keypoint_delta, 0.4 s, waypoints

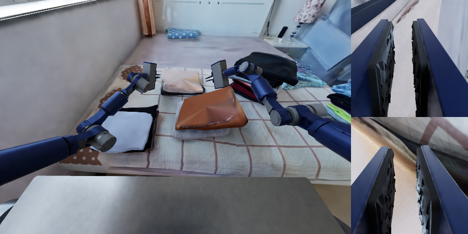R 243 451 745, -30 65 70, 25 76 -59, 11. L -116 429 745, 27 45 85, 13 -89 43, 9. Base. Camera 539, 1 76 65, 100 -2 0

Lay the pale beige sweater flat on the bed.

R500509499501501499499495505 L502504502501496502499504498 B500500500
